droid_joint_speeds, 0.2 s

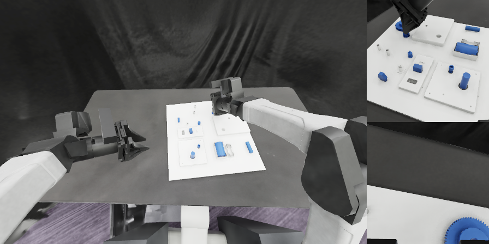R joints 13 127 93 -10 0 0, 547 -119 31, 70 17 -69, 23 -97 -1, 13. L joints 11 89 61 -35 61 61, 344 182 130, 37 -82 -43, -91 -41 0, 35. Camera 157 37 547, 54 1 -84, -4 -100 -4

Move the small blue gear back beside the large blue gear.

[0.00, 0.00, 0.00, 0.00, 0.01, 0.02, 1.00, 0.00, 0.00, 0.00, 0.00, 0.00, 0.00, 0.53]
